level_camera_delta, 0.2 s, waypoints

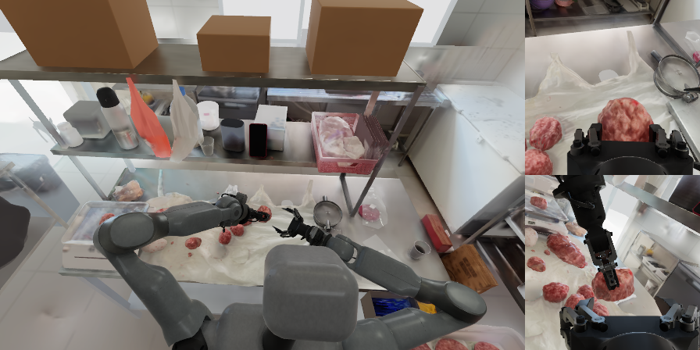R 77 879 594, -69 33 65, 48 -45 75, 88. L 17 913 633, 48 74 48, 84 -24 -48, 60. Camera 1145, 1 72 70, 100 -1 0

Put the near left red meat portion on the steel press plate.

R482502490500497501501 L500500500500500500490
